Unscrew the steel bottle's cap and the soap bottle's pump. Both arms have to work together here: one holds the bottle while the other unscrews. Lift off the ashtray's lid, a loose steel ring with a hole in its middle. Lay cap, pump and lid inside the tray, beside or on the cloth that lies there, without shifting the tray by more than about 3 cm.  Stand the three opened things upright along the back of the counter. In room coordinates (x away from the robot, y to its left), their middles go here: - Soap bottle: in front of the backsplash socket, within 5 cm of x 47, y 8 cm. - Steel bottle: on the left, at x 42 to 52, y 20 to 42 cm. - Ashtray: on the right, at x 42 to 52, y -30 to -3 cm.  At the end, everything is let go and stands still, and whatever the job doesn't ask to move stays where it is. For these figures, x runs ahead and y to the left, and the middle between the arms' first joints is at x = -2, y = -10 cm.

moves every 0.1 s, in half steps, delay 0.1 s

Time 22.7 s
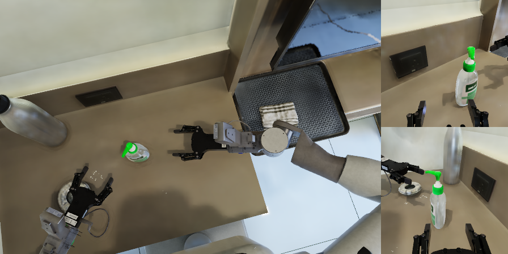C575 R490708294403524504504500600058e625672257 L444710275539519590592500460070e432677136

R461482482 L541508500498504500500
R474488489500502500500 L529504499
R479488492 L522502500
R481490490 L522502502
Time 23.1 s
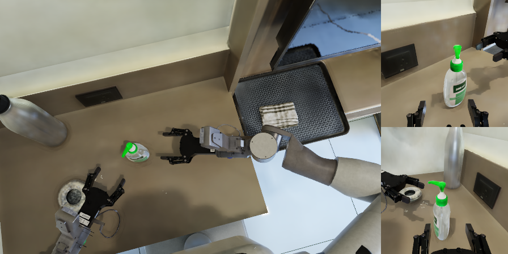C575 R484705292403524505505500600058e622676258 L450712274540521589591500459070e433677136

R481490492 L520500502
R485494495500502500500 L516500501
R487494495 L514500501
R487494493 L514500501500502500500
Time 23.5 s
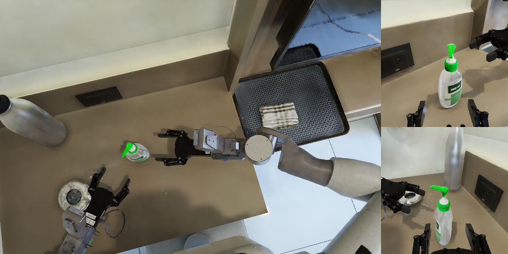C575 R481704291403525506506500600058e620677259 L454713274541521589591499459070e434678136

R487492493 L514498501
R487492495 L512498502
R492496499 L508498501
R496498499 L504498501
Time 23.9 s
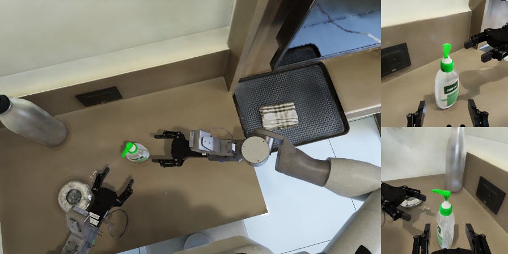C575 R479703290403524506506500600058e619678260 L455714274541521589591499458070e434678137

hold
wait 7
R480506498500512500500 L508504522500510500500
R460514497500522500500 L518510544500518502500
R448516484496518501500 L522514557502520502500
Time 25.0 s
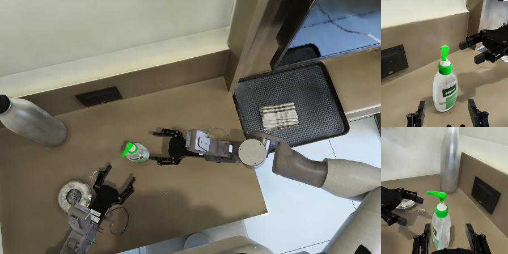C575 R475704291404524515515498599058e617681260 L457714278546521586588500453070e431682141

R449516488496512501500 L522514557502520500500
R469508492498506500500 L513510537500512500500
R476508498 L513508529
R475508503 L519510528
